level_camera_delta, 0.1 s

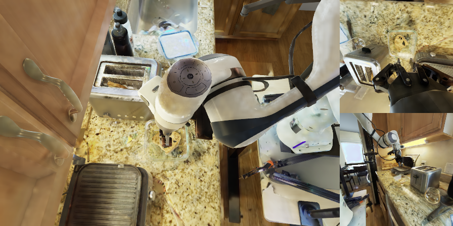R -19 614 263, -16 97 16, 1 17 -99, 38. Camera 828, 0 89 46, 100 0 0

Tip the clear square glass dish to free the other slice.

R509558458505502489501
